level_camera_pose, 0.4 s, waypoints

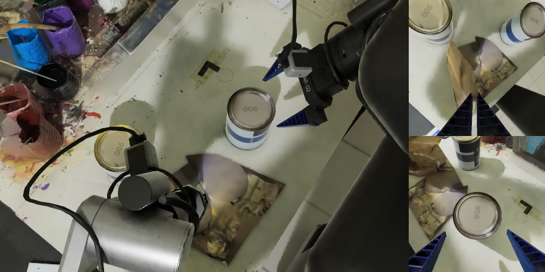R 137 802 396, -69 71 -15, -21 0 98, 103. L -43 746 173, 12 92 38, 93 -23 27, 9. Camera 937, 0 93 37, 100 0 0
R534701349431571485479500598103 L489686293512592538593477527009

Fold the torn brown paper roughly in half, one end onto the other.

R534701349431570485479500598103 L496688296518591538593472523000
